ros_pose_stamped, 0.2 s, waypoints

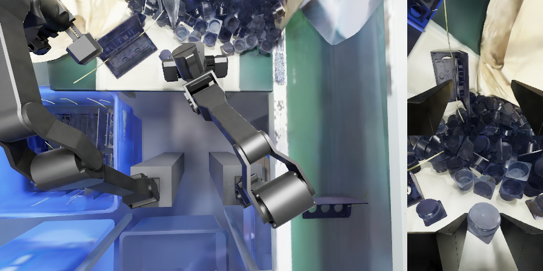R 422 10 60, 74 7 -67, 9 -100 0, 37. L 438 302 190, 30 21 -93, 75 56 36, 75. Camera 163 6 643, 2 -4 -100, -1 -100 4
right_pose: {position: {x: 0.4221, y: 0.0102, z: 0.0598}, orientation: {x: -0.912, y: -0.041, z: -0.407, w: 0.021}}
right_gripper: {position: 0.0372}
left_pose: {position: {x: 0.4380, y: 0.3024, z: 0.1898}, orientation: {x: 0.441, y: 0.878, z: 0.163, w: 0.089}}
left_gripper: {position: 0.0749}

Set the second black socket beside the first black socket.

right_pose: {position: {x: 0.4043, y: 0.0635, z: 0.0530}, orientation: {x: -0.902, y: -0.152, z: -0.398, w: 0.068}}
right_gripper: {position: 0.0327}
left_gripper: {position: 0.0757}
